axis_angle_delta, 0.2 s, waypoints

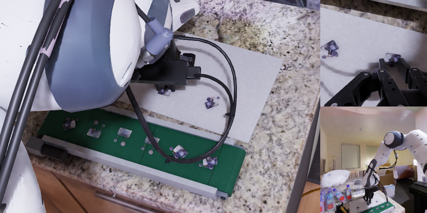R 571 -22 21, 0 0 -100, 9 100 0, 26. Camera 9 -204 863, 51 19 -84, 10 -98 -16

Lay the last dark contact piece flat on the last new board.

position: 2.0 1.4 1.6; rotation: 0.05 0.07 1.00 3.9; gripper: 2.5
